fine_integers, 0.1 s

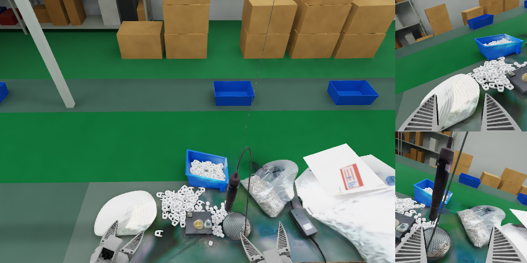R 357 -255 176, 92 1 -39, 13 -95 28, 119. L 378 186 157, 84 -13 -52, -29 -93 -23, 82. Camera 33 -32 984, 70 -2 -72, -2 -100 1
35695,-25471,17559,24524,4031,16369,11883,37841,18629,15708,-26283,5731,-15058,8243

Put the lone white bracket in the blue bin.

35695,-25471,17559,24524,4031,16369,11883,38540,17457,15719,-26495,6269,-14775,8268
